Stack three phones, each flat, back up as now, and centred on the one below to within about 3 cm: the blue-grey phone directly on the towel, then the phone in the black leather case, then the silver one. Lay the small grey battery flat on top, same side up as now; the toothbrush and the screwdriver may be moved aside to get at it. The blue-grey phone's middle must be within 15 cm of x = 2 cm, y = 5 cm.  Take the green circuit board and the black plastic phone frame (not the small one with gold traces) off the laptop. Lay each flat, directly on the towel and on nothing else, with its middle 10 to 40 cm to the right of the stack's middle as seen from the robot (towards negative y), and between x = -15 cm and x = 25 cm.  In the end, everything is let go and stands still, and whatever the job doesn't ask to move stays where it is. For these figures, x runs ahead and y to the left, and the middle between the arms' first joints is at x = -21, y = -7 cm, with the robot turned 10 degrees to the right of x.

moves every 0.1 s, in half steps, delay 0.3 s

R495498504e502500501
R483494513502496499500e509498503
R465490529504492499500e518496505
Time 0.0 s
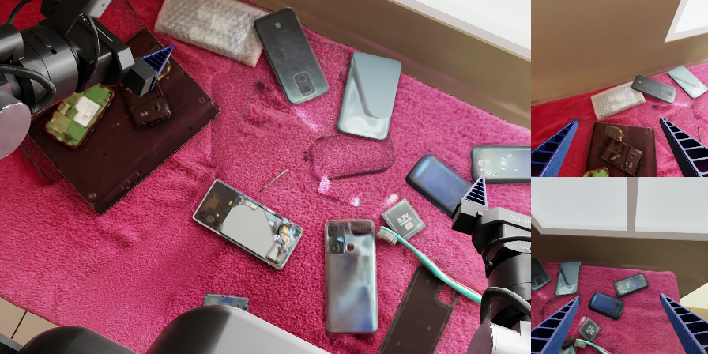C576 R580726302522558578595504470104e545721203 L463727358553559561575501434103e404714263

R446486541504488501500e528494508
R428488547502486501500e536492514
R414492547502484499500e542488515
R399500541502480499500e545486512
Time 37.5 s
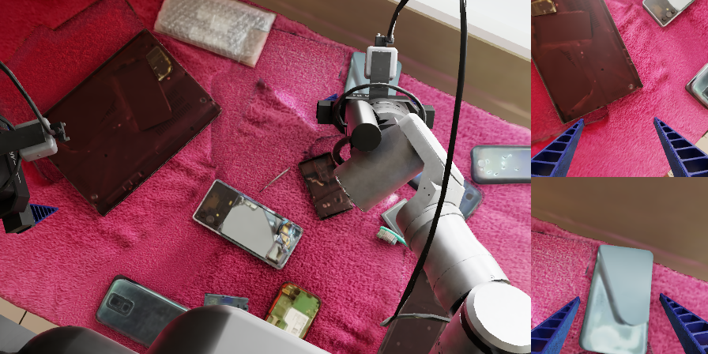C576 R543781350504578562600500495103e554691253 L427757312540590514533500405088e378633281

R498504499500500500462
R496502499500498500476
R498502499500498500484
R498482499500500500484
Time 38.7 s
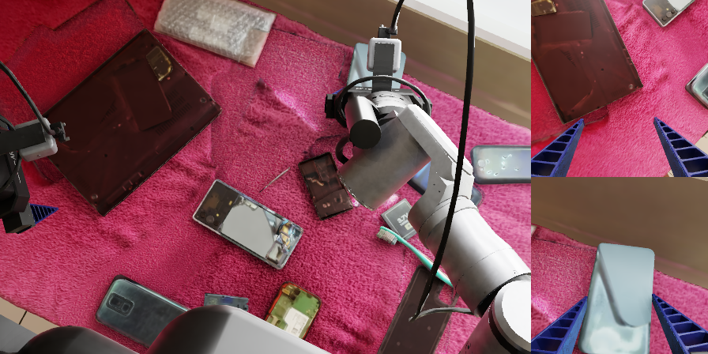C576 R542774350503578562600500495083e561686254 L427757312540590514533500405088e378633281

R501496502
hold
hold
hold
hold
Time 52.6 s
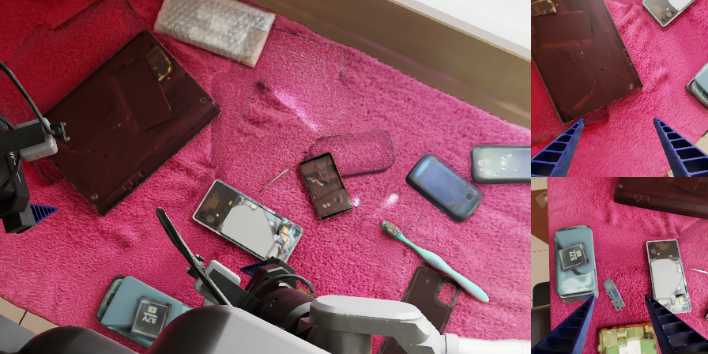C576 R495759275454582534559500581066e585682235 L427757312540590514533500405088e378633281

R620484531501532502500
R624486530501534502500
R626486531500534500500
R624486532500534500500
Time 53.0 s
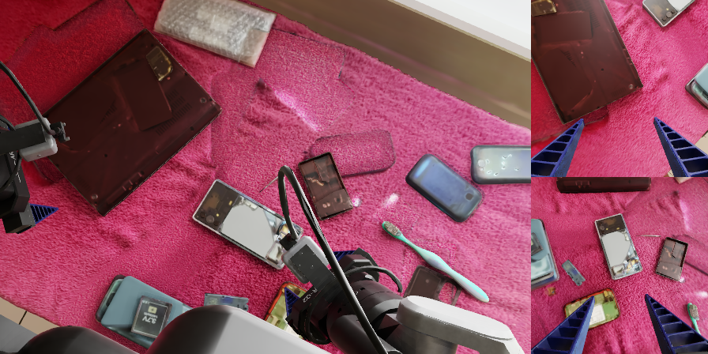C576 R520757281463582544576500564066e596672222 L427757312540590514533500405088e378633281

R618486531500532500500
R615486530500530500500
R587488524502522499500
R560490518502516499500
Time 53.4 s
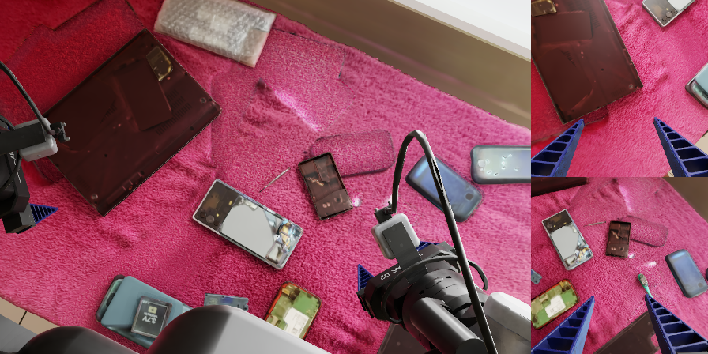C576 R546754287475582551590500544066e601663211 L427757312540590514533500405088e378633281

R524496510501508502500
R508496506
R497496503
R497498503
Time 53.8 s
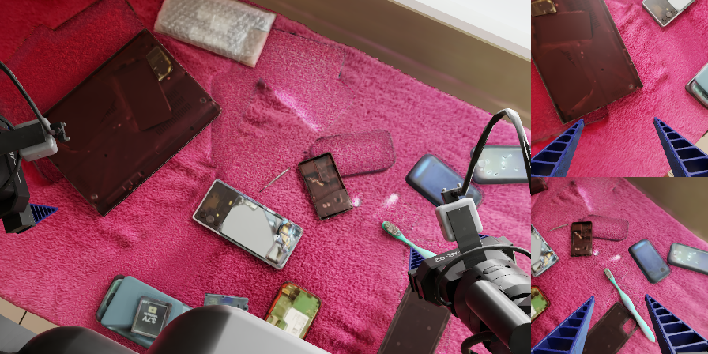C576 R560753290482582554595500533066e603659208 L427757312540590514533500405088e378633281

R496498501
R496498501
hold
hold
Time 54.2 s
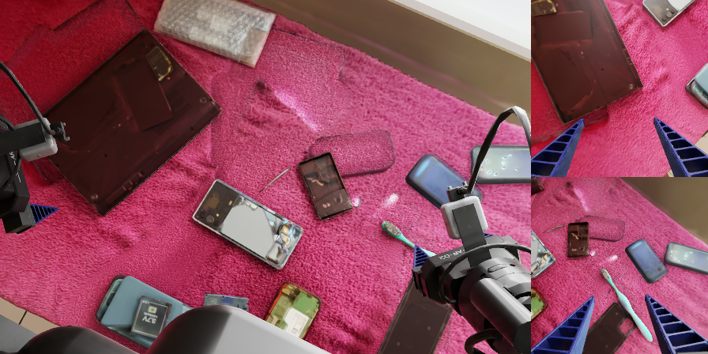C576 R560753291481582554595500533066e603659208 L427757312540590514533500405088e378633281

hold
hold
hold
hold
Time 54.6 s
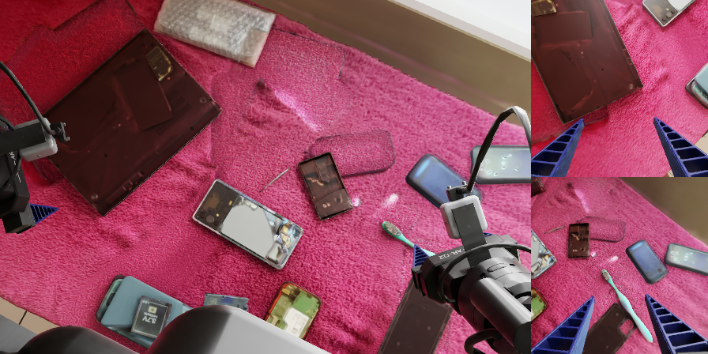C576 R559753291481582555595500533066e603659208 L427757312540590514533500405088e378633281

hold
hold
hold
hold
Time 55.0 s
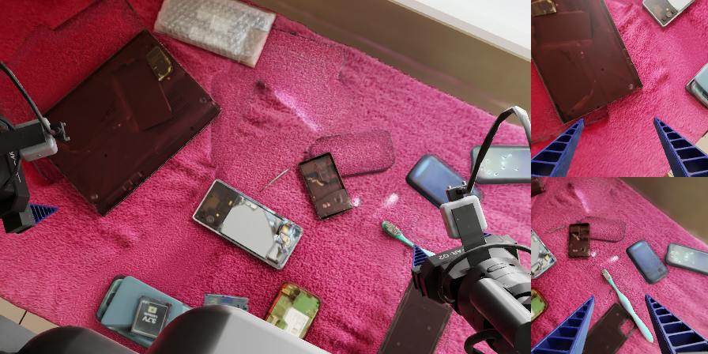C576 R559753291481582555595500533066e603659208 L427757312540590514533500405089e378633281

done
